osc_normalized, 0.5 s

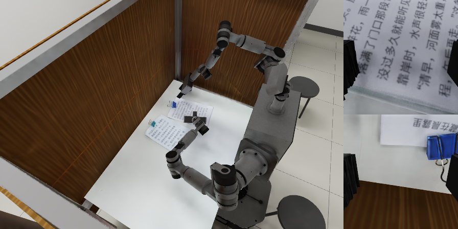R 519 -271 92, 43 12 -90, -26 97 0, 72. L 341 -134 35, 23 -57 -79, -93 -38 1, 72. Camera 93 682 1207, 28 -53 -80, -89 -46 0

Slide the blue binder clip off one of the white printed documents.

[0.000, 0.000, 0.000, 0.000, 0.000, 0.000, -1.00, -0.008, -0.002, -0.036, 0.000, 0.000, 0.000, -1.00]
